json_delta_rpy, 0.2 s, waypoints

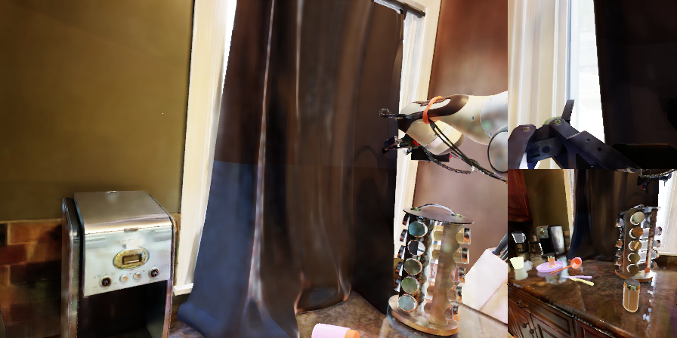R 773 -500 512, 83 -32 -46, 36 93 0, 88. Camera 55 584 517, 84 -53 -10, -52 -85 9

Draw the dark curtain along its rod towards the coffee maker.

{"arm": {"position": {"x": 10.3, "y": -6.2, "z": -3.7}, "rotation": {"roll": 0.9, "pitch": 0.8, "yaw": -0.4}}}
